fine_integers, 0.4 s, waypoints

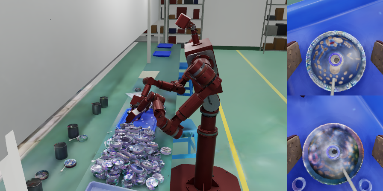R 433 -24 23, 35 48 -80, 85 -52 5, 74. L 452 98 25, 55 -22 -81, -39 -92 -2, 74. Camera 122 1766 844, 13 -93 -34, -99 -14 0
43311,-2418,2291,-23974,-13630,-8244,7356,45234,9849,2475,28253,-5868,9307,7400

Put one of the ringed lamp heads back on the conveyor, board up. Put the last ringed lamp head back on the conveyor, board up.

43013,-2418,1430,-23933,-13656,-8164,6050,45161,9870,1989,28268,-5854,9293,6097
